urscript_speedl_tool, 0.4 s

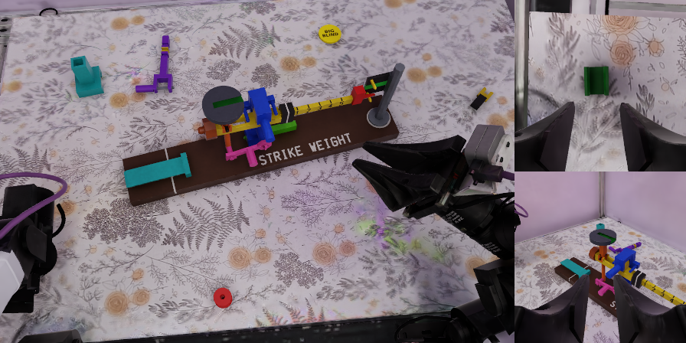R 136 533 268, -82 -25 52, 54 0 84, 26. L -402 760 147, -70 71 -9, -13 -1 99, 43. Camera 813, -1 91 42, 100 1 0

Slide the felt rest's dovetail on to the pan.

speedl(in_tool([0.000, 0.000, 0.000, 0.00, 0.00, 0.00]), a=5) # right
rq_move(179) # right
speedl(in_tool([0.002, 0.000, 0.031, 0.02, 0.01, -0.03]), a=5) # left
rq_move(128) # left
